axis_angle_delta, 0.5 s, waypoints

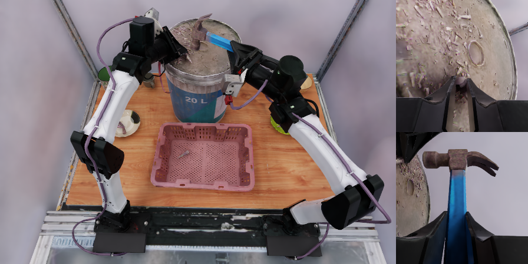R 387 -68 485, 60 79 14, 0 -17 99, 25. L 494 84 388, 82 -45 -35, -15 -77 63, 16. Camera -175 5 968, 51 3 -86, 2 -100 -2

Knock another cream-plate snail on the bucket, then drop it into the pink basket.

right position: 2.3 1.1 -1.5; rotation: -0.46 0.89 -0.01 2.1; gripper: 0.0
left position: 0.0 -0.1 -0.3; rotation: 0.07 0.39 -0.92 0.9; gripper: 0.0
